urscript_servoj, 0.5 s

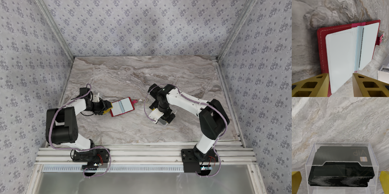R joints 43 98 71 -64 -3 -95, 214 -93 78, -5 3 -100, 67 74 -1, 92. L joints 5 87 39 -26 42 -22, 277 224 40, 27 -63 -73, 28 -67 69, 25. Camera -167 -1 955, 50 0 -87, 0 -100 0
servoj([0.7480, 1.7111, 1.2463, -1.1207, -0.0592, -1.6569]) # right
rq_move(1) # right
servoj([0.0937, 1.5265, 0.6753, -0.4562, 0.7330, -0.3805]) # left
rq_move(186) # left

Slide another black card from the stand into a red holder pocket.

servoj([0.7307, 1.7226, 1.2380, -1.0865, -0.0716, -1.6704]) # right
rq_move(0) # right
servoj([0.0920, 1.5243, 0.6723, -0.4535, 0.7280, -0.3841]) # left
rq_move(191) # left
